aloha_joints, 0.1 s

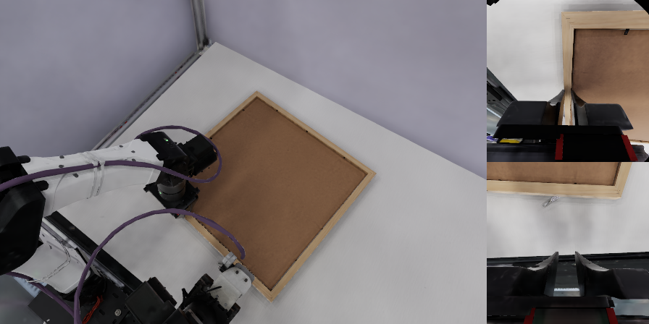R joints 79 111 83 -57 26 85, 106 61 59, 43 0 -91, -10 -99 -5, 37. L joints -13 95 57 -57 -11 -94, 251 248 32, -4 19 -98, 99 -14 -7, 15. Camera 137 -6 756, 37 26 -89, 57 -82 0
[-0.221, 1.655, 1.003, -0.998, -0.184, -1.648, 0.18, 1.381, 1.944, 1.447, -0.986, 0.448, 1.491, 0.43]

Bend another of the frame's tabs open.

[-0.196, 1.671, 1.114, -1.108, -0.167, -1.610, 0.00, 1.381, 1.945, 1.447, -0.986, 0.448, 1.490, 0.44]
